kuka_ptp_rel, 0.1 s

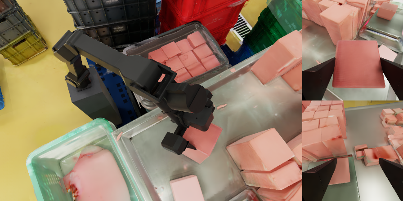R joints -1 73 85 -52 -1 1, 357 -443 270, 76 0 -64, -1 -100 -2, 86. L joints -52 109 110 -44 1 -1, 321 26 216, 44 -59 -68, -79 -61 2, 81. Camera 162 -15 759, 11 31 -94, 93 -36 -1

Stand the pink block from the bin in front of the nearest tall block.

L: PTP_REL {A1 0.04, A2 -0.26, A3 -0.69, A4 0.54, A5 0.36, A6 0.08}
L: GRIP(40.4)
